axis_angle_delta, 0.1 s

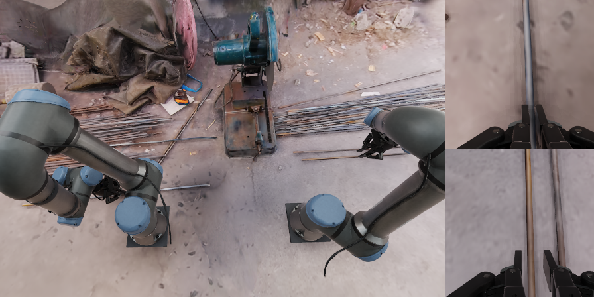R 311 -645 126, 0 40 -92, 100 0 0, 24. L 179 499 17, 3 -49 -87, -100 -7 0, 9. Camera -196 35 1200, 46 -2 -89, -3 -100 1

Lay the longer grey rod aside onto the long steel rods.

right position: 0.0 0.0 0.0; rotation: -0.40 -0.08 0.91 0.1; gripper: 2.4
left position: 0.0 0.0 0.0; gripper: 0.0
